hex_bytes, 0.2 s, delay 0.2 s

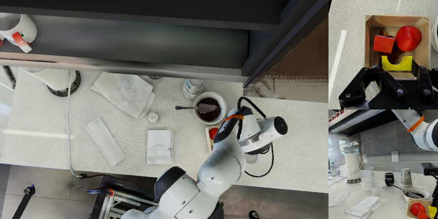R 301 1416 145, -33 94 -5, -14 0 99, 62. Camera 1462, 0 98 19, 100 0 0

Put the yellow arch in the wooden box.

8027FC802800800800AFF
